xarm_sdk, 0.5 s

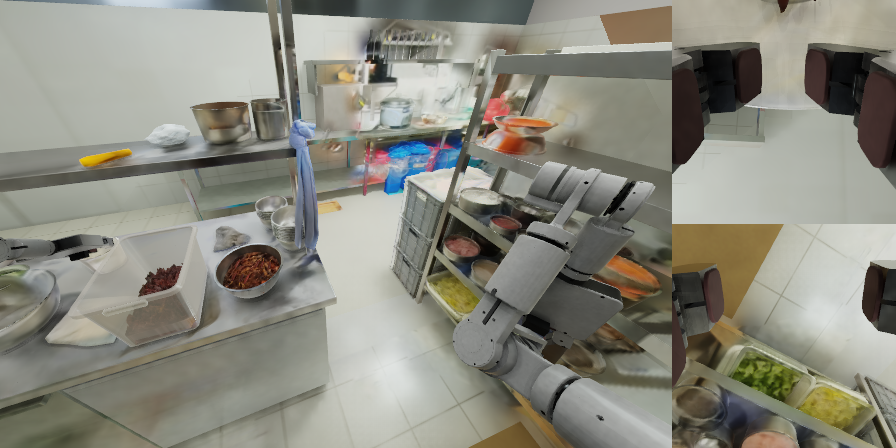R 360 -452 60, 1 -1 -100, 66 75 0, 101. L 765 970 72, 71 38 -59, -47 88 0, 37. Base. Camera 54 -1 682, 82 1 -58, 0 -100 -1
right.set_servo_cartesian([359.8, -451.6, 59.7, -179.8, 0.7, 138.3])
right.set_gripper_position(850)
left.set_servo_cartesian([764.9, 970.4, 71.8, 179.6, 53.7, -152.5])
left.set_gripper_position(309)
base.move(0.0, 0.0, 0.0)

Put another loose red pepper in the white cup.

right.set_servo_cartesian([359.8, -451.7, 59.8, -179.8, 0.7, 138.3])
left.set_servo_cartesian([757.7, 965.6, 71.8, 179.6, 53.7, -152.5])
left.set_gripper_position(275)
